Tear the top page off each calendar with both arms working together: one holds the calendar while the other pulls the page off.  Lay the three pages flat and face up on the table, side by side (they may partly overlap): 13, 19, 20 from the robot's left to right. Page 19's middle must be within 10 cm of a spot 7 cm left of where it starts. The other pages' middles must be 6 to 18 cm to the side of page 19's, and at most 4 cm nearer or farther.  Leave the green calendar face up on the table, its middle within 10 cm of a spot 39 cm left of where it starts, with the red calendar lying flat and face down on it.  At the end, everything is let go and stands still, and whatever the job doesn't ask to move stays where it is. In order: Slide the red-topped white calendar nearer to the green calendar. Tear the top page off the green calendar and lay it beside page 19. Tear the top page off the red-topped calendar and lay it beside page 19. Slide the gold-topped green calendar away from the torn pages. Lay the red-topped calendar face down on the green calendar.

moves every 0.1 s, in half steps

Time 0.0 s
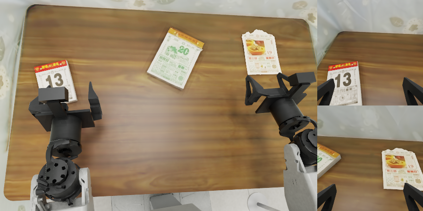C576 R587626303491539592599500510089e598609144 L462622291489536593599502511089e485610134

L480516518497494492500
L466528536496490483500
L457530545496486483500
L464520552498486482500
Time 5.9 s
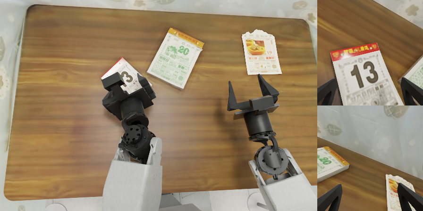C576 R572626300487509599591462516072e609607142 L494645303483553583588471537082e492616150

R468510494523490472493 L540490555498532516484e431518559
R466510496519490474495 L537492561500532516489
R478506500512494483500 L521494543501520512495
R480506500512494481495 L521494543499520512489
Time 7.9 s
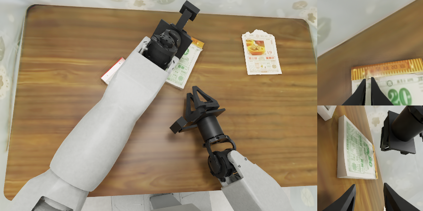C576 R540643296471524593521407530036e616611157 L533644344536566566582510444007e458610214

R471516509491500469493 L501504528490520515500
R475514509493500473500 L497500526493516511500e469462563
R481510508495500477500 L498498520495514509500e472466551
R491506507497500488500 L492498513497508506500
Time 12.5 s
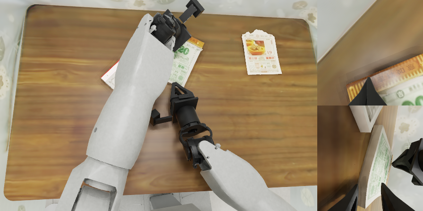C576 R530652303481541589490409540030e612616173 L535651350541576551566514426000e482612218

R494504521 L493530489
R494500519 L493526489
R496500520 L495524487
R496500520 L495526487
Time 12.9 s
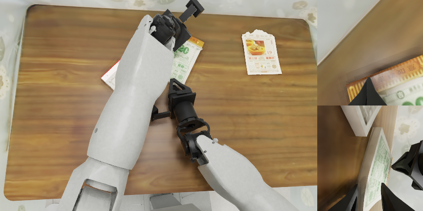C576 R529652305480541589490409540030e610617175 L535651350541575552567515427000e483612217

R498482518 L495524487
R500462514 L496522485e509504491
R503448512 L496522485494498501500e509504491
R503444510 L498522486
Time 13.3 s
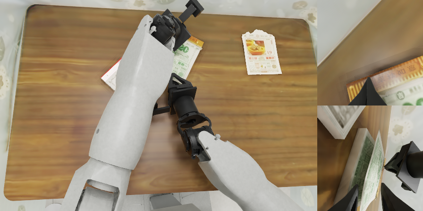C576 R528646308480541589491409540030e610617177 L535652351540575553567515427000e484612217

R506472497502500500511 L496522485
R508494487502500500511 L496522485
R506508481500500500521 L496522485
R507514475498500500516 L496522485
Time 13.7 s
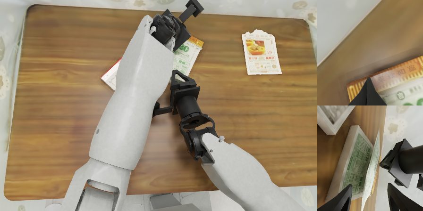C576 R529643306480540589492408539051e611617177 L535652351540574553567515428000e484612217

R502508500 L498522486
R495502526498500500495 L498522486
R492498539500500500489 L496522485
R491494543504500502491 L496522485
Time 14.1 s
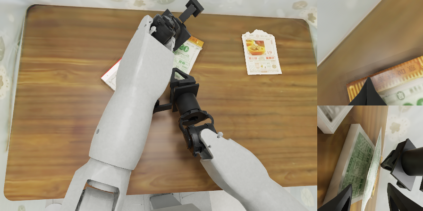C576 R528644310481540589491408539045e610617178 L535652351540574553567515428000e484612217

R495496528508500515479 L498522486
R499502512511502523482 L496522485
R504508498513506528475 L496522485
R501516490513504530484 L496522485
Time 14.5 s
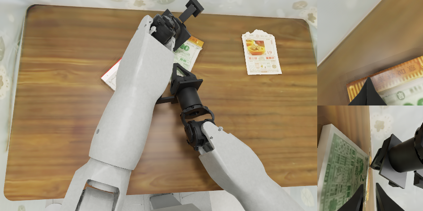C576 R529642314477526594508404528011e606618177 L535652351540574553567515428000e484612217

R497516490506502519484 L496522485
R499514492499500506493 L496522485
R500506498 L496522485
L496522485
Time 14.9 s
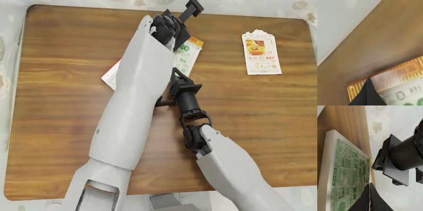C576 R528643313476523594513405527001e604618174 L535652351540574553567515428000e484612217

L496522485
L496522485
L496522485
R496498485 L496522485
R493494473 L498522486
R495494469 L496522485
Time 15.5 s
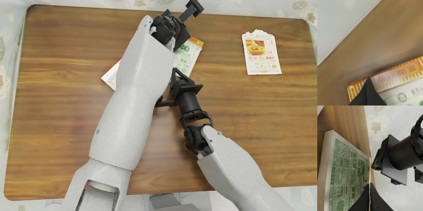C576 R528642312476523594514405527001e604618173 L535651351541574553567515427000e484612217

R493498473 L495522487
R497502477 L495522487
R500498484 L495522487
R500494484 L495522487
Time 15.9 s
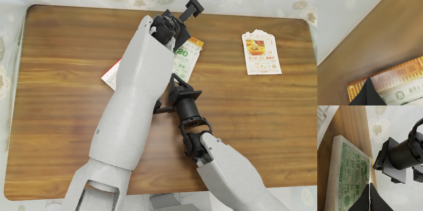C576 R527642308476524594514405528001e605617170 L535652351540574553567515427000e484612217

R500494484 L495522487
R498496482 L495522487
R498496484 L495522487
R499496488 L495522487
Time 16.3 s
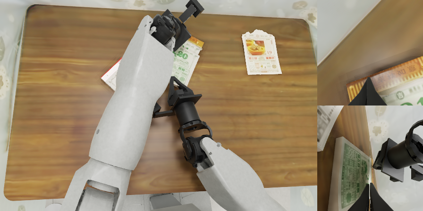C576 R526641305476524594515405528001e605616168 L535652351540574553567515427000e484612217

R501498494 L495522487
L495522487
L495522487
L495522487
L495522487
L495522487
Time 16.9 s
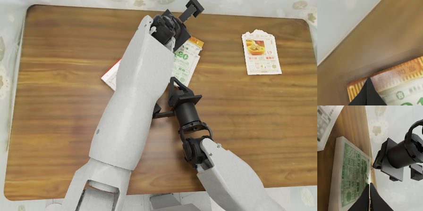C576 R527641305476524594514405528001e606616167 L535652351540574553567515427000e484612217

L495522487
L495522487
L495522487
L495522487
L495522487
L495522487
L495522487
R525488495 L495522487
R551476492 L495522487
R572480500500506498499 L499498492
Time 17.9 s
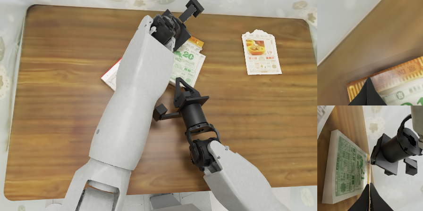C576 R530638303476523594514405527001e609615166 L535652351540574553567515427000e484612217

R579494511498508498499 L503472494
R559498511498508500499 L502464496
R555498514500508502499 L485464494498498498500
R562502519500510502499 L463464490500494498500
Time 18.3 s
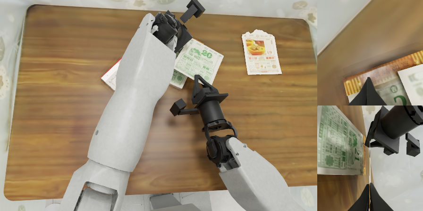C576 R546637306483524595515405527001e615614164 L534650347539578549568512428000e482613216

R570502522500510500499 L452466482500494498500
R570502522500510500499 L444480476498492498500
R570502522500510502499 L443486471498492498500e493514459
R568502522498510502499 L445490470498492498500e499514458
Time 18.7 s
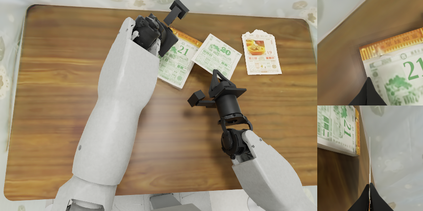C576 R558638311489524596518405526001e617613164 L523648342537579549571509431000e478615210

R566502520498510500499 L449488470498490498500
R568502522500512500499 L457486467498492498500
R570504522500512502499 L451484470498492498500
R570506522500512502499 L441484473498490498500e496508463
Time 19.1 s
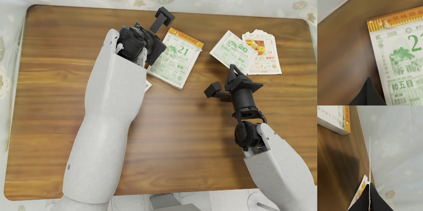C576 R572638315497525597520405525001e620613164 L514648335535580548576506435000e476617202

R570506522498510500499 L439486473498490498500e502508464
R568506520498510500499 L447486470498490498500
R570502522500510500499 L461486467498494496500
R572504524500512502499 L451484470498492498500
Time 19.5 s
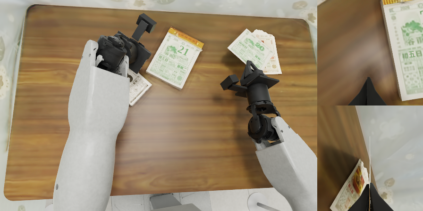C576 R588639320506526596522405524001e622612166 L501648327532582547581502441000e474618194

R568504524500510502499 L439486473498490500500e506504468
R568502524500510500499 L439486473500490500500e514506469
R570500526500510500499 L451486472500492498500
R570498526500512500499 L465486470498494496500
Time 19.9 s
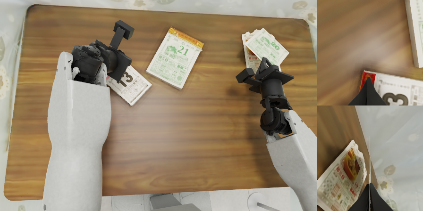C576 R602640324513526596524406523001e624612168 L489648320529583547585500447000e474619188

R570500526500512502499 L474484485e519502488
R570500526500510502499 L482484500e534502500
R570500526500510500499 L507482511
R570502526500510500499 L527480509505504494500
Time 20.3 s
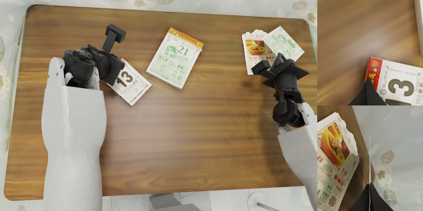C576 R617640328521527594526406521001e625612171 L485649318528584546586500449000e478619186

R568506526502512502499 L509482511e537500510
R544504519502508502499 L501482510e543500511
R525508513 L501486508
R517514510500502502499 L514490504
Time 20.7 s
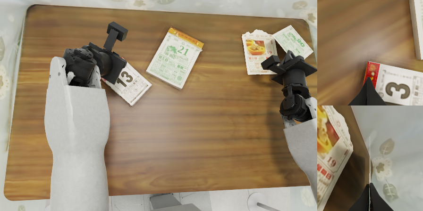C576 R625641331525526593527406519001e626612173 L486647319528583547586500449000e482619186

R515522508 L498496502e535498508
R507526505 L494498501e543498509
R500514504500500500514
R498506502496500500509 L510500499
